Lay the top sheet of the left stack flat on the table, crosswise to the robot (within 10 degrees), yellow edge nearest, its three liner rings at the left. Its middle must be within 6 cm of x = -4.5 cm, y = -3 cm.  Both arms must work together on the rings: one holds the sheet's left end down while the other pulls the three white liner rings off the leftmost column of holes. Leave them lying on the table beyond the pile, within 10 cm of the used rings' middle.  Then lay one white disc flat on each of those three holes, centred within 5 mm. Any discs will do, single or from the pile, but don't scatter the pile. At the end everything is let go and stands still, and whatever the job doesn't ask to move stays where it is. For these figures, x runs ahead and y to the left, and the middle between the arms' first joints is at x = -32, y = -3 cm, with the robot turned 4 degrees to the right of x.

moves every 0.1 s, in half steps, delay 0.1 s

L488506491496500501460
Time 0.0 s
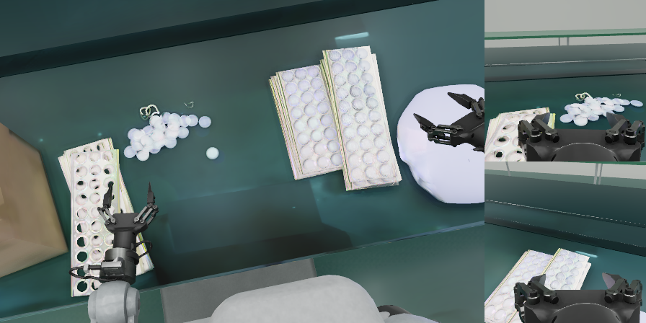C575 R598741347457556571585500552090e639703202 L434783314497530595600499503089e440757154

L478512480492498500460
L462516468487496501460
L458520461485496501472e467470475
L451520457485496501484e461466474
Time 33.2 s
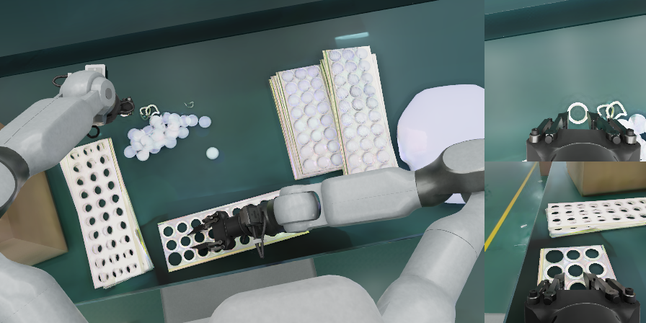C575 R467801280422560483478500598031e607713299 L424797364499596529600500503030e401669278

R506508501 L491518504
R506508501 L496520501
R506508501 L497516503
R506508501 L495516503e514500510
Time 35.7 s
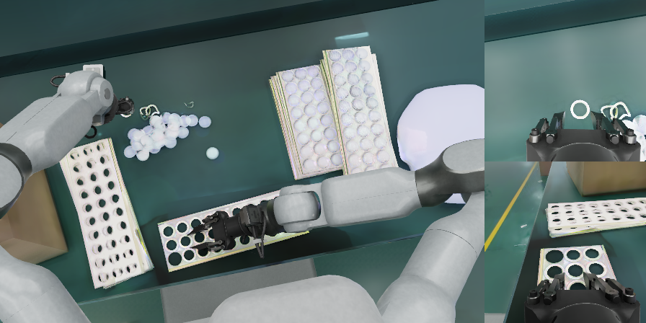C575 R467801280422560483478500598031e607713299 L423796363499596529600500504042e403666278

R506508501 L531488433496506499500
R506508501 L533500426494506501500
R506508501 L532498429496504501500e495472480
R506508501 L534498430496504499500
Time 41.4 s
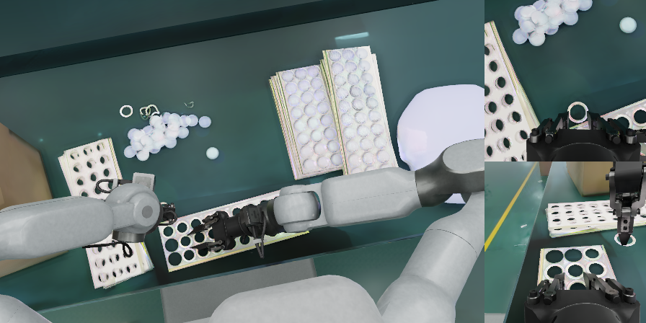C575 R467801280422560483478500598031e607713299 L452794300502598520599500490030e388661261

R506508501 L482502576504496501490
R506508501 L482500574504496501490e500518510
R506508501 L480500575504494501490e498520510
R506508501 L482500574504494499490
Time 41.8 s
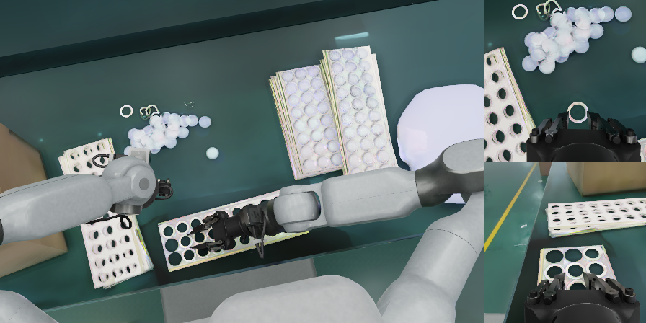C575 R467801280422560483478500598031e607713299 L448794314501598522600501492030e389662263

R506508501 L482500576504496499490
R506508501 L482500574504496499490
R506508501 L480502575504494501490
R506508501 L480502575504496501490
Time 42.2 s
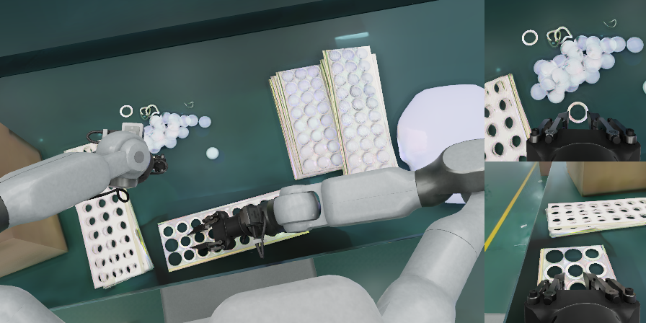C575 R467801280422560483478500598031e607713299 L445794328501597525600500495030e391664266

R506508501 L482500576504496499490
R506508501 L480500573504494501490
R506508501 L480500573504494501490
R506508501 L482500574504496499490
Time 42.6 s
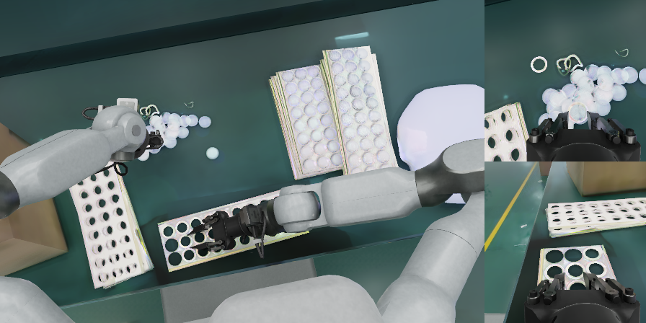C575 R467801280422560483478500598031e607713299 L442794343500596527600500498030e395666271

R506508501 L478500575504496499490
R506508501 L480502575504496501490
R506508501 L480500575506496501490
R506508501 L480500573506494501490
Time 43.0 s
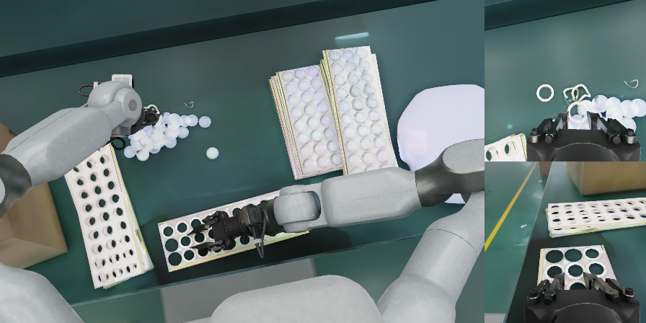C575 R467801280422560483478500598031e607713299 L439793358500596530600500500030e399669276

R506508501 L479502569504494501490e536510529
R506508501 L487502544e530502522
R506508501 L483512535
R506508501 L486522534500498500490
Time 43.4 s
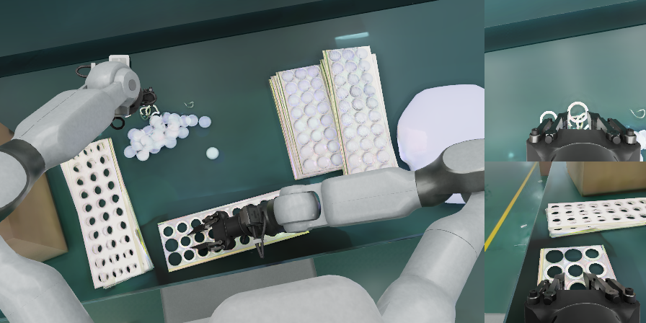C575 R467801280422560483478500598031e607713299 L437793369499595532600500502030e405671281

R506508501 L488524534
R506508501 L488516524502498500490
R506508501 L493518513
R506508501 L497522505
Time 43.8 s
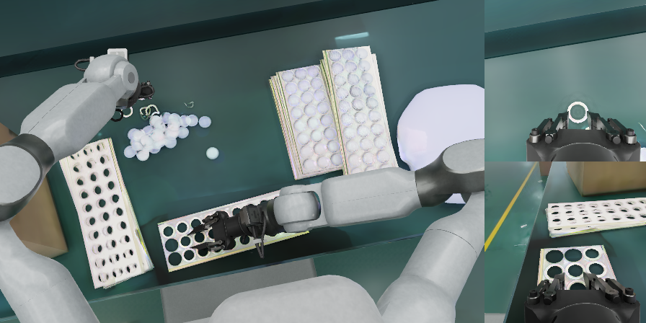C575 R467801280422560483478500598031e607713299 L435797375499595533600500503030e408675283

R506508501 L499522504e512506509
R506508501 L497518503e512504509
R506508501 L493516502
R506508501 L495518503
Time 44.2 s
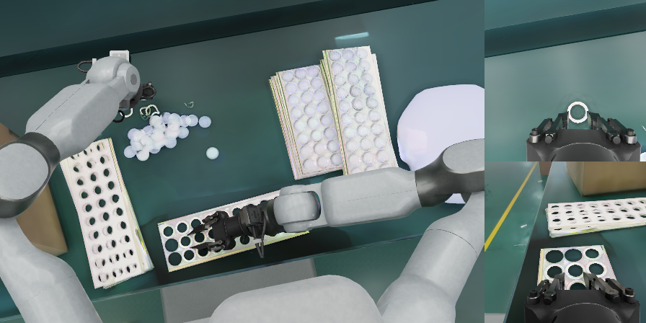C575 R467801280422560483478500598031e607713299 L435800375499594533600500503030e409677285

R506508501 L497520503
R506508501 L498512501500498500514
R506508501 L496506501500498500514
R506508501 L496502501500500500510
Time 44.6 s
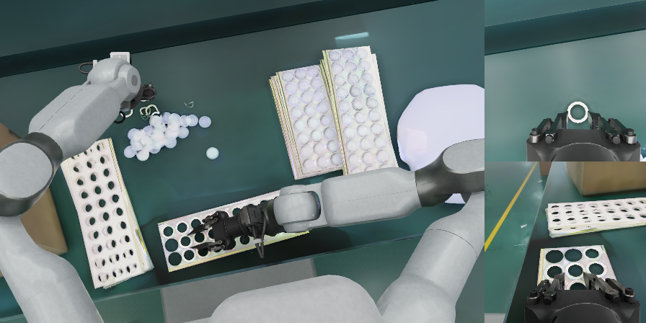C575 R467801280422560483478500598031e607713299 L435802376499595533600500504036e410678285

R506508501 L496502499
R506508501 L496504499
R506508501 L496504499
R506508501 L498504500
R506508501
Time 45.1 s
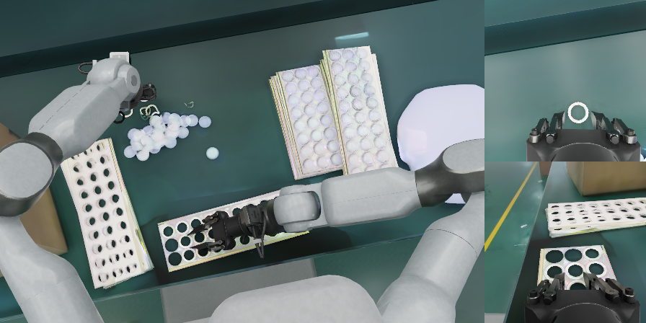C575 R467801280422560483478500598031e607713299 L435803376499594533600500504043e410678285

R506508501
R506508501
R506508501
R506508501
R506508501
R506508501
R506508501
R506508501 L500482498
R506508501 L500464498
R506508501 L505450481
R506508501 L511448464498502500500
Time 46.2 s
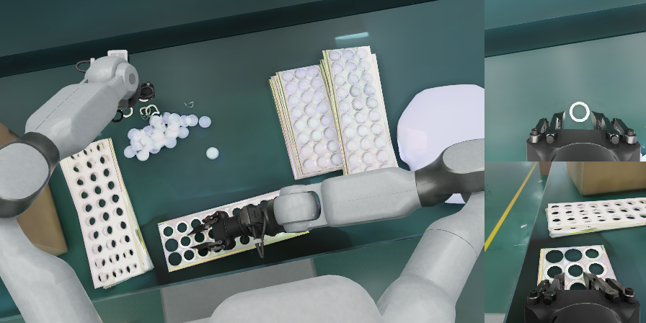C575 R467801280422560483478500598031e607713299 L434799375499595533600500504043e409676284

R506508501 L520468443496504499500
R506508501 L522486433496506501500
R506508501 L522500425496506501500
R506508501 L522500427496506499500
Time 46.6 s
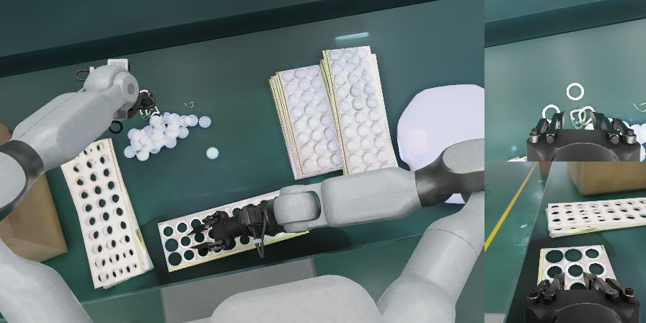C575 R467801280422560483478500598031e607713299 L436794364499595531600501502043e404668279

R506508501 L520498427494506499500
R506508501 L520498427494504501500
R506508501 L520498427496504499500
R506508501 L520498427496506499500
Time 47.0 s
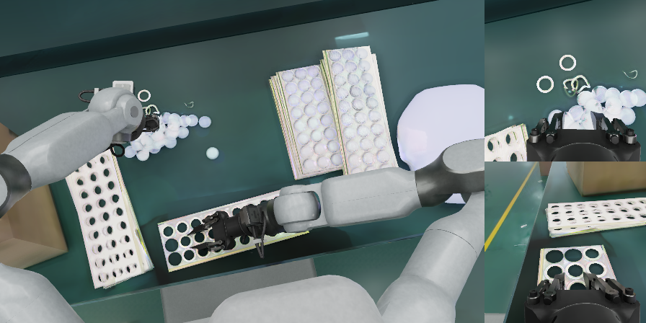C575 R467801280422560483478500598031e607713299 L440794350500596528600501499043e400664275

R506508501 L518498426496506501500
R506508501 L519498429496506501500
R506508501 L520498427494504499500
R506508501 L518498426494504499500
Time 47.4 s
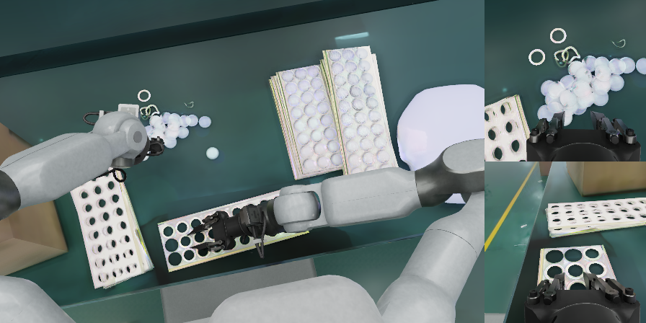C575 R467801280422560483478500598031e607713299 L443794335500597525600501495043e396661270

R506508501 L518498426496504499500
R506508501 L518498426496504501500
R506508501 L520498427496506501500
R506508501 L519498429496506499500
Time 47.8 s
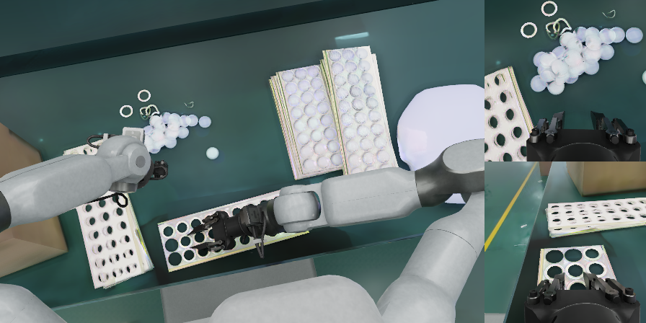C575 R467801280422560483478500598031e607713299 L446794321501598522600501493043e393659266

R506508501 L518498426494506499500e479504478
R506508501 L518498426494504501500e479506478
R506508501 L521498429496504499500
R506508501 L524498426496506499500
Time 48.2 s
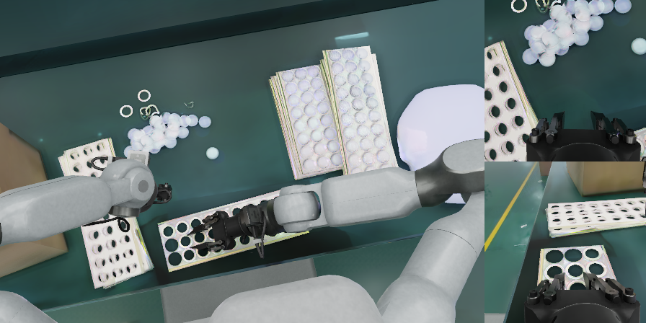C575 R467801280422560483478500598031e607713299 L449794307501598518599501490043e390659262

R506508501 L518502426496506499500
R506508501 L518504428496504499500
R506508501 L514522433
R506508501 L517536440e491538510
